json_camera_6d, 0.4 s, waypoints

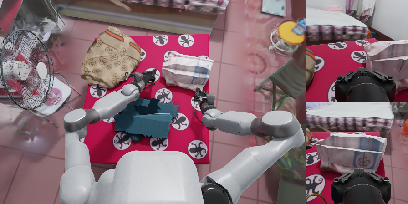R 269 -87 1259, -10 -57 82, 99 -8 6, 0. L 25 -213 1341, 52 -55 66, 85 42 -33, 0. Camera 1277, 0 -33 -94
{"right": {"position": [0.269, -0.087, 1.259], "rotation": [-0.033, -0.817, -0.576, 0.994, -0.085, 0.063], "gripper": 0.000}, "left": {"position": [0.025, -0.213, 1.341], "rotation": [0.095, -0.726, -0.681, 0.848, 0.418, -0.327], "gripper": 0.000}}

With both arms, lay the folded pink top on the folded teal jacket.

{"right": {"position": [0.322, -0.078, 1.258], "rotation": [0.028, -0.774, -0.633, 0.990, -0.064, 0.122], "gripper": 0.000}, "left": {"position": [0.028, -0.212, 1.346], "rotation": [0.093, -0.725, -0.682, 0.850, 0.414, -0.324], "gripper": 0.000}}
